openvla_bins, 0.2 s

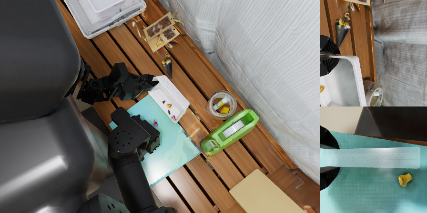R -53 165 1065, -3 43 90, 69 -65 33, 30. L -19 -89 1070, 84 -17 51, 36 89 -29, 3. Camera 1104, 0 -23 -97

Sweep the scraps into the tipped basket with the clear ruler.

128 129 132 127 129 129 0 128 128 128 128 128 128 0
